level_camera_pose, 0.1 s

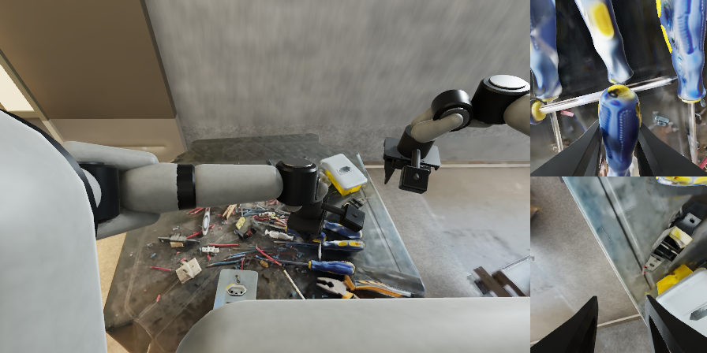R 296 439 406, 0 100 -1, -94 0 33, 37. L 99 529 324, 12 99 -6, -37 -1 -93, 26. Base. Camera 563, 0 72 69, 100 1 0
R574610352500600499406500533037 L525632331512599494463499407026 B500500500

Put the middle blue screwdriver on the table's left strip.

R574610352500600499406501533037 L523624332512599493463498407000
